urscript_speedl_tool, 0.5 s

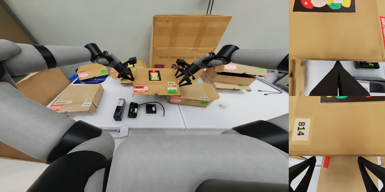R 216 318 444, -61 79 0, 3 2 100, 89. L -78 310 452, 62 78 0, 0 0 -100, 0. Base. Camera 488, 0 72 70, 100 0 0

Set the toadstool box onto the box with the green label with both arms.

speedl(in_tool([0.000, 0.000, -0.001, 0.00, 0.00, 0.00]), a=5) # right
rq_move(0) # right
speedl(in_tool([0.000, -0.001, 0.000, 0.00, 0.00, 0.00]), a=5) # left
rq_move(255) # left
set_base([0.000, -0.050, 0.000])
